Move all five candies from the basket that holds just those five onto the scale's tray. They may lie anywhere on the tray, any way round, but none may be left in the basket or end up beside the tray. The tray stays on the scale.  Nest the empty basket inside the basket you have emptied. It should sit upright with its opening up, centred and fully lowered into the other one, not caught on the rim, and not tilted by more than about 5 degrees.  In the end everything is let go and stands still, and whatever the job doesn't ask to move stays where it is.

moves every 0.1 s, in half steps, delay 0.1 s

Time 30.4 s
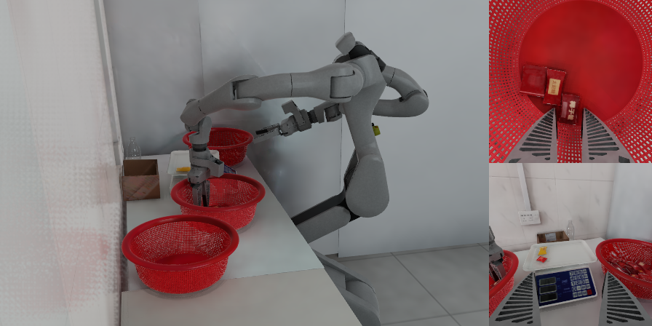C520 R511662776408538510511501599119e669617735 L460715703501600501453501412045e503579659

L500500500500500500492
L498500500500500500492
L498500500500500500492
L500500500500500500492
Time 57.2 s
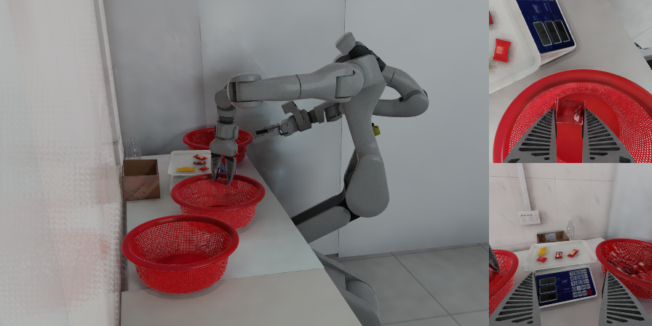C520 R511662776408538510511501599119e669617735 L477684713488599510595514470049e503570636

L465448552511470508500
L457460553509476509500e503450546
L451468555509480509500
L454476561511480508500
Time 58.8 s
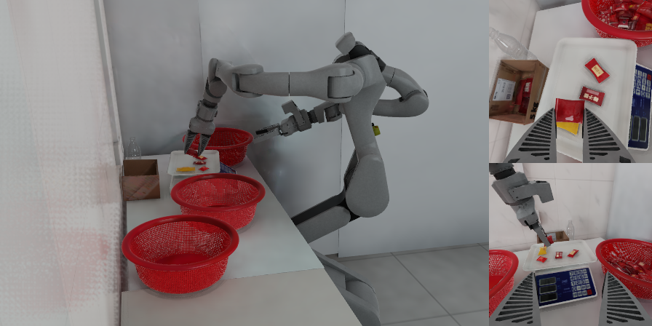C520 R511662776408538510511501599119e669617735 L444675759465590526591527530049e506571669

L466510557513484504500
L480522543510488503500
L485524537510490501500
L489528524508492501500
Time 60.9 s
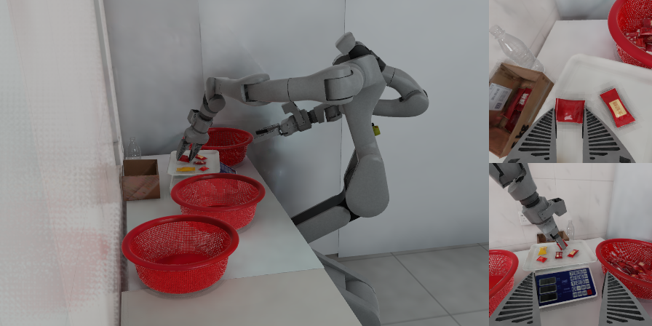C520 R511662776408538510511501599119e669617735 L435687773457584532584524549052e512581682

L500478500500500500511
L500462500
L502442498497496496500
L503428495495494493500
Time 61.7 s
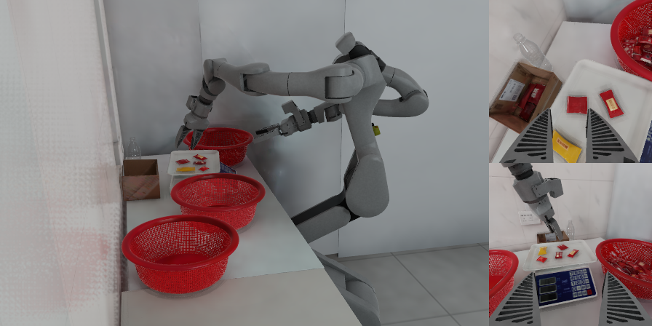C520 R511662776408538510511501599119e669617735 L437672766459588526582522553065e511572679

L521494424495492493500
L521498424495494493500
L521504422493494493500e481496440
L522502426493492495500e486484445
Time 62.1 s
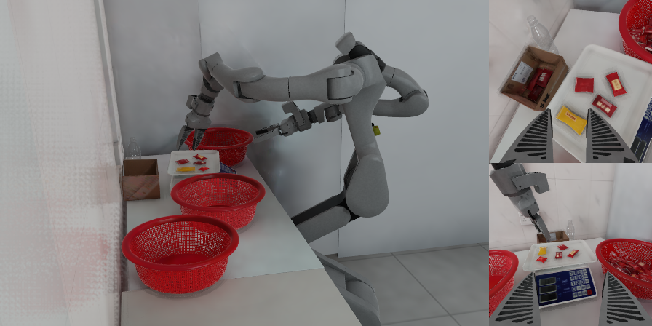C520 R511662776408538510511501599119e669617735 L443671750463591519580520557065e505574665

L508488428496492499500
L510492428497492496500
L516498427495492495500
L518500427495492495500e497472448
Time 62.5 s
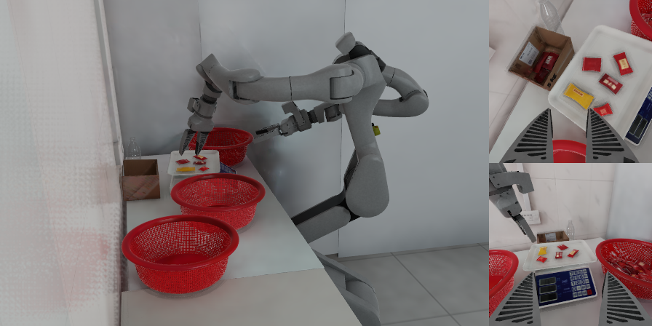C520 R511662776408538510511501599119e669617735 L446670736465592514577520561065e503572654

L516500429495494497500e501462449
L508486432498492498500
L512488430495492497500
L516494429495492497500
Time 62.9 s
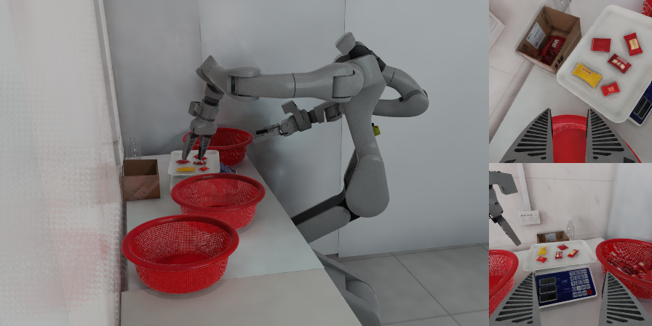C520 R511662776408538510511501599119e669617735 L450670723467594510575520563065e503568645

L516496429495492497500e510460454
L518498427495492497500e514454458
L511484434498492498500
L513488435496492499500
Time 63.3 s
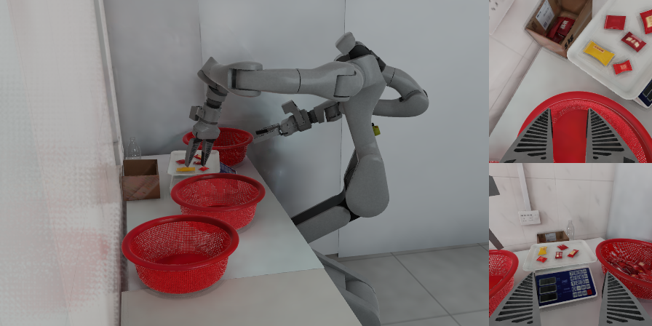C520 R511662776408538510511501599119e669617735 L454671708469595505572520566065e505562636

L516494429495492497500
L518494431495494497500e519462463
L518494431495492497500e521456467
L515486437498492498500
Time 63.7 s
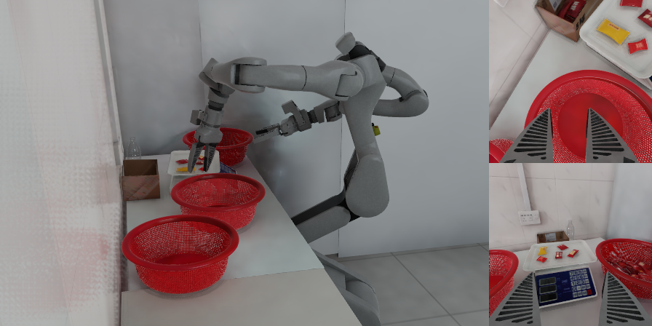C520 R511662776408538510511501599119e669617735 L458671692472596498569521569065e508557627

L515490435496492499500
L518496431495492497500e522472469
L519496433495492497500e524466470
L511488436496492499500
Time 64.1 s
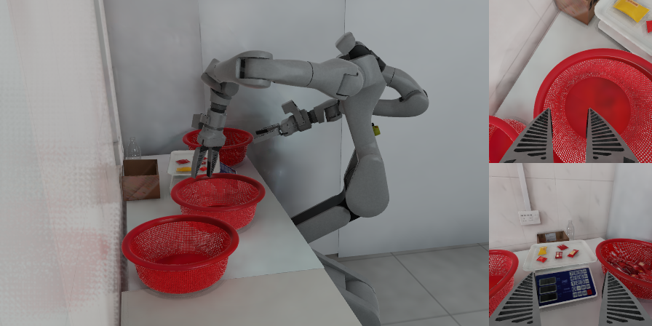C520 R511662776408538510511501599119e669617735 L462671679474596494566522572065e511553620

L517494435496492499500
L521500432495492497500
L523502432495492497500e527474474
L520502428495494497500e527468478
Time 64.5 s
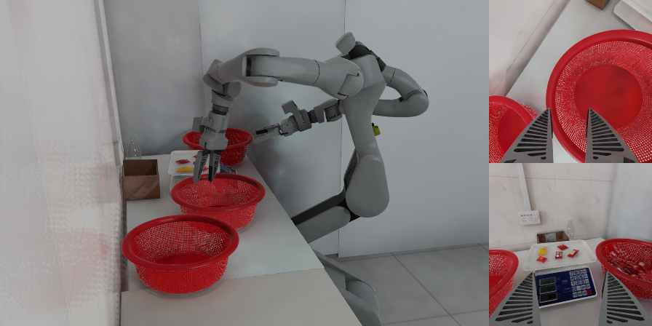C520 R511662776408538510511501599119e669617735 L467673663478597488562523575065e516550613

L507490438496494501500
L511498436494492501500
L518508431494494499500
L521510434495494497500e523486478
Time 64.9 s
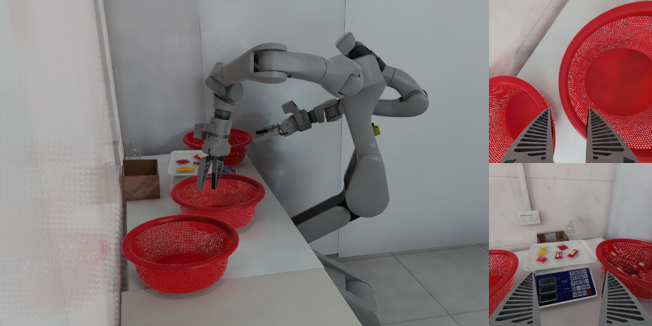C520 R511662776408538510511501599119e669617735 L469673651478596484559526577065e520547608

L519514433495492497500e522482485
L508506440496492501500
L508510446496494501500
L510510456496496501500
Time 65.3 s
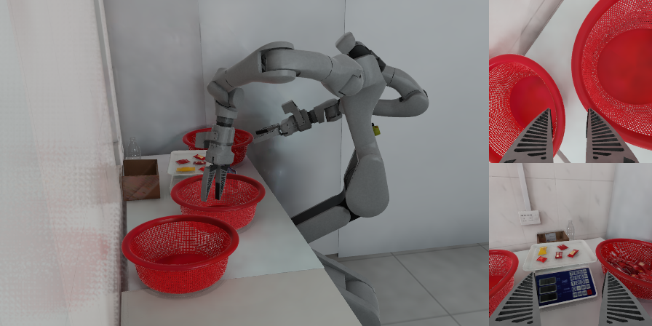C520 R511662776408538510511501599119e669617735 L473676638481596479555528579065e524546604

L511512464496498499500e508484501
L508512469498498498500e506476511
L495500480498498502500
L496500484
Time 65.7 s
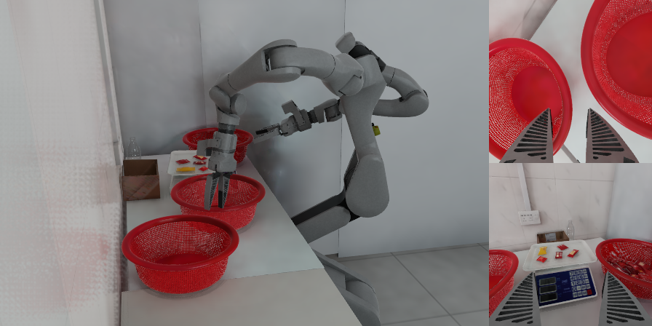C520 R511662776408538510511501599119e669617735 L476679630483596477554529579065e526545603

L500504484
L502506486498498500500e500478516
L505504491e498468527
L488494500
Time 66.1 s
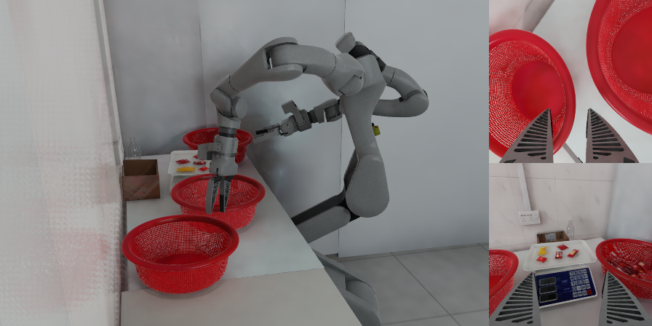C520 R511662776408538510511501599119e669617735 L477681627484595475552530580065e526543603

L490500499
L498508498
L499510496e494490515
L499508496e494488517
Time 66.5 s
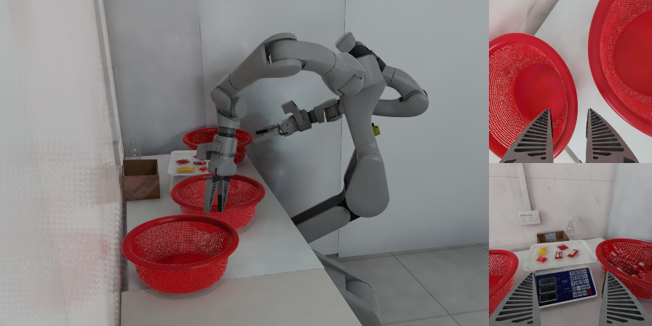C520 R511662776408538510511501599119e669617735 L477683626484595475552530580065e526541606

L490498501
L494498501
hold
hold
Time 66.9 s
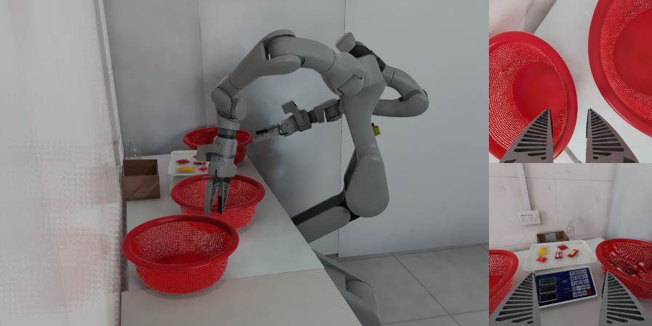C520 R511662776408538510511501599119e669617735 L476682627483595475553530580065e525541607

L498512498500500500485
L498524500500500500485
L500520500500500500493
L500516498
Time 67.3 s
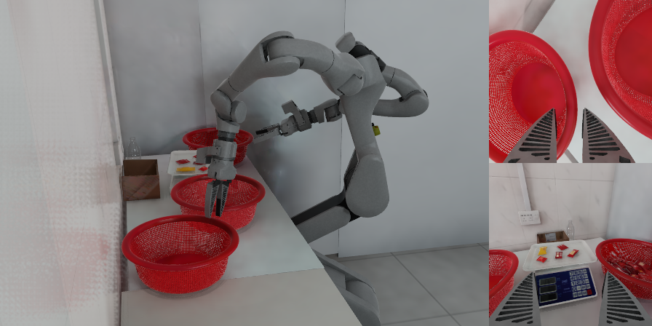C520 R511662776408538510511501599119e669617735 L476685626483595475553530579049e524542607

L498518498
L498518498
L497516496
L498512498
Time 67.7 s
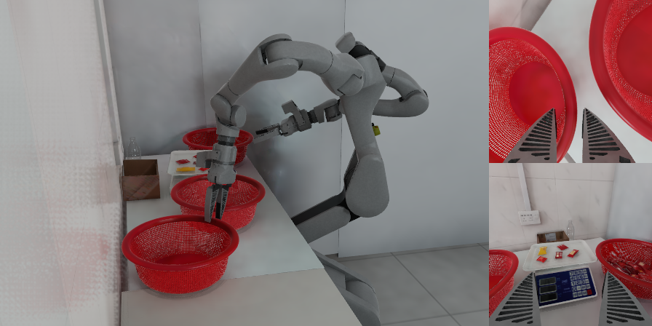C520 R511662776408538510511501599119e669617735 L475688626483595475553530579049e523544608

L498510500
L498510498
L496510499
L498510500
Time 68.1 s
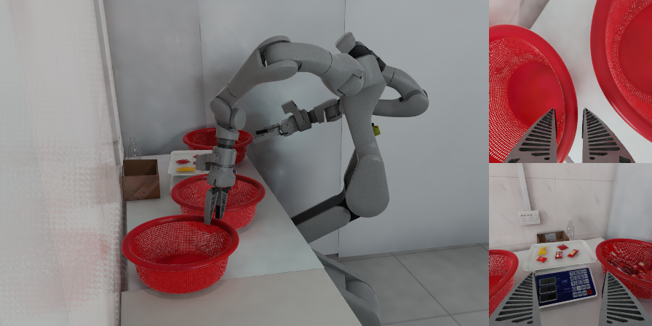C520 R511662776408538510511501599119e669617735 L475690625483595475553531579049e522545608

L498506500
hold
hold
hold
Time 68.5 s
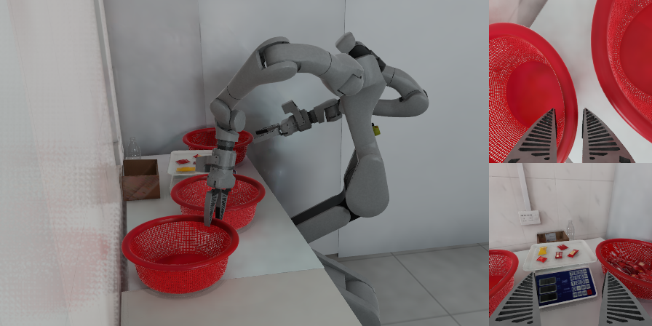C520 R511662776408538510511501599119e669617735 L475691625483595475553530579049e522546608

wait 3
L500498502500500500460
L500498502500500500460
L500500500500500500470
L500500500500500500476
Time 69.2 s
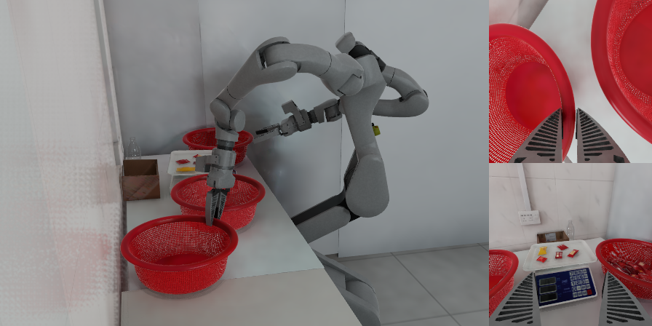C520 R511662776408538510511501599119e669617735 L475691625483595475553530579025e522545608

L500500500500500500476
L500500500500500500476
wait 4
L500476502
L502452502
L504420501500502500490
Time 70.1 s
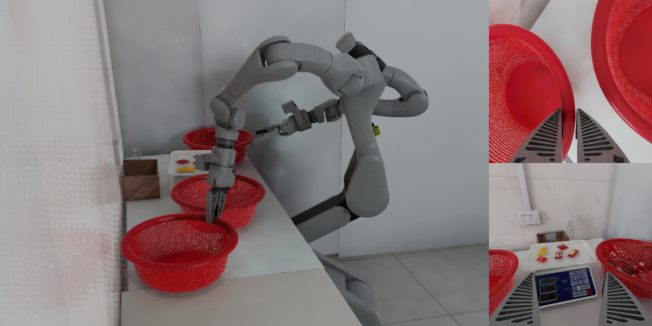C520 R511662776408538510511501599119e669617735 L474687626483595475552530580025e524542607

L506402501500504500490
L509388507500506500490
L512380510500508500490
L519396532498510500490
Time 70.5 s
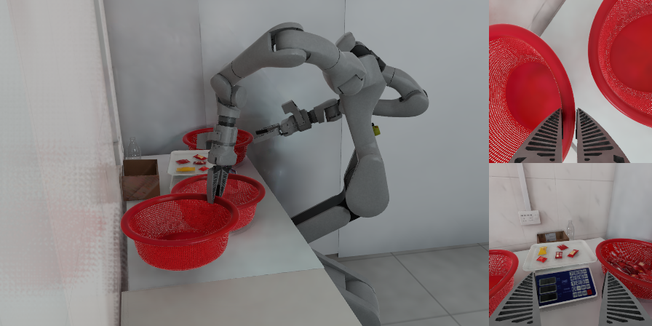C520 R511662776408538510511501599119e669617735 L477669627483596476555529578024e531534606

L526412555498514502490e538430539
L531446562498514502490e525440549
L529470560498512502490
L529484560498512500490
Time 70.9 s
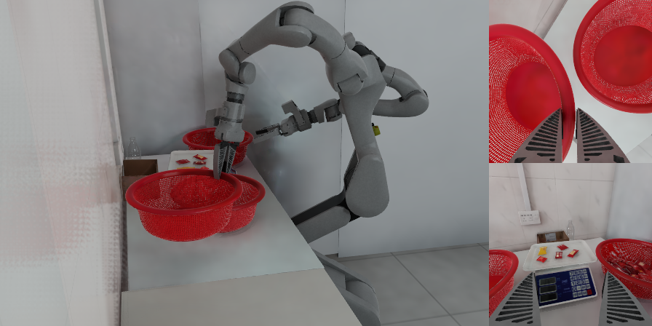C520 R511662776408538510511501599119e669617735 L482655638480596478561530574024e538522612

L529492560498512500490
L531498560498512500490
L533502560498512498490e505468562
L533504560498512498490e508468568
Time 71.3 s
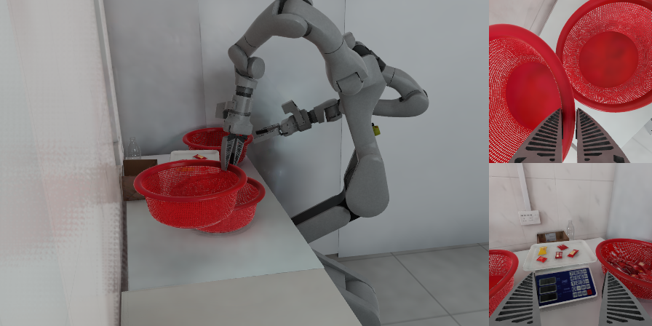C520 R511662776408538510511501599119e669617735 L488653651479595479567530568024e538517621

L531500562498512500490
L533502562500510500490
L533504560500510500490
L533504560498512500490e511482563
